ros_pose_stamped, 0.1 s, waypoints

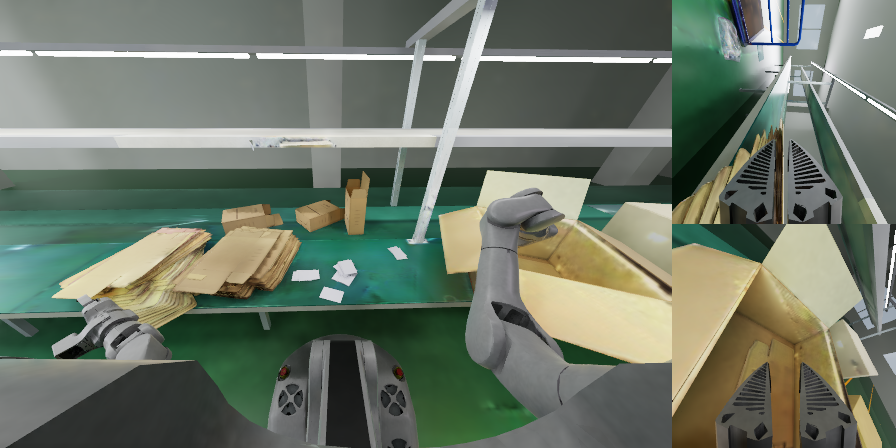R 313 -645 219, 45 -67 -59, -21 -72 66, 54. L 164 809 87, 45 89 -7, -2 9 100, 22. Base. Head 0 30. Camera -236 26 609, 86 0 -51, 0 -100 0
right_pose: {position: {x: 0.3127, y: -0.6447, z: 0.2190}, orientation: {x: 0.891, y: -0.009, z: 0.255, w: 0.375}}
right_gripper: {position: 0.0540}
left_pose: {position: {x: 0.1640, y: 0.8091, z: 0.0869}, orientation: {x: 0.147, y: 0.718, z: 0.657, w: 0.177}}
left_gripper: {position: 0.0225}
base: {forward: 0.0000, left: 0.0000, turn_left: 0.000}
head: {pan: 0.000, tilt: 0.529}

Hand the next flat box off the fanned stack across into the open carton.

right_pose: {position: {x: 0.3111, y: -0.6407, z: 0.2437}, orientation: {x: 0.875, y: 0.035, z: 0.243, w: 0.416}}
right_gripper: {position: 0.0553}
left_pose: {position: {x: 0.1727, y: 0.8195, z: 0.0858}, orientation: {x: 0.178, y: 0.709, z: 0.648, w: 0.213}}
left_gripper: {position: 0.0245}
base: {forward: -0.0002, left: 0.0001, turn_left: 0.000}
head: {pan: 0.000, tilt: 0.527}
